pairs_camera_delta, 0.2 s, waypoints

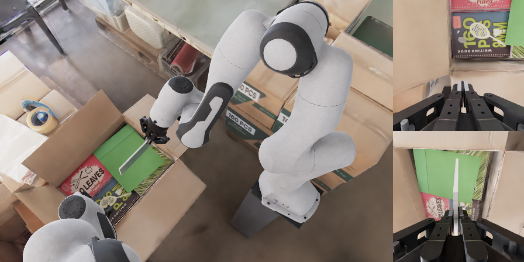R -175 30 1160, -40 50 77, 74 67 -5, 6. L -324 324 1092, -4 40 92, 64 -69 33, 1. Camera 1557, 0 -42 -91

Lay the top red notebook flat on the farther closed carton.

R: position x=+25 y=-33 z=+6 rotation rx=-1.6 ry=+1.6 rz=-1.3 grip=-6 | L: position x=-28 y=-30 z=+26 rotation rx=-2.8 ry=+3.7 rz=-1.8 grip=-1
